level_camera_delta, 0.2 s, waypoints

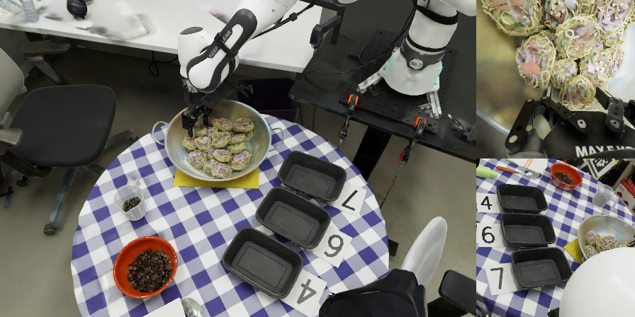R -134 918 807, 0 97 -25, -50 -22 -84, 82. Camera 958, 0 80 60, 100 0 0

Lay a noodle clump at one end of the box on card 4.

R495502498500501503501
